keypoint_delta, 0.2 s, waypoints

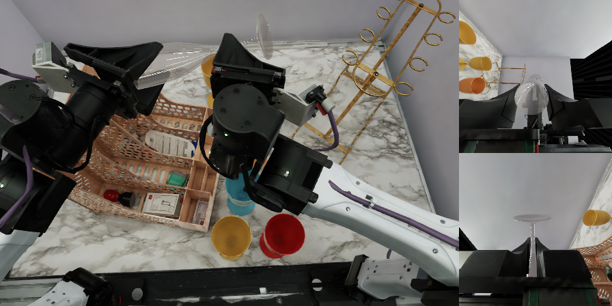R 4 350 333, 21 1 98, 3 100 -1, 9. L -117 353 305, 44 1 90, 0 -100 0, 56. Camera 797, -1 92 40, 100 1 0

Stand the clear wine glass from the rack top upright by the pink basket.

R500500500500480501500519501 L500500500500541500500459500
